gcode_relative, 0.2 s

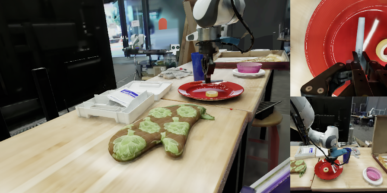R 455 -35 52, -1 0 -100, -83 56 1, 11. Camera -78 585 270, 82 -47 -32, -52 -85 -9

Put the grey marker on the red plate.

G91 G1 X0.2 Y0.5 Z-7.0 A0.0 B0.3 C0.2 S0.4
